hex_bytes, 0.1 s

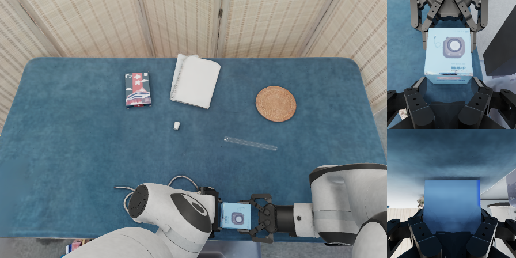R 140 812 39, -90 42 7, -8 -1 -100, 69. L 65 798 45, 57 82 -4, -7 0 -100, 69. Camera 857, -1 92 38, 100 1 0

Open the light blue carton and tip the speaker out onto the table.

7F58027FA8008008003037E980280F800800800303
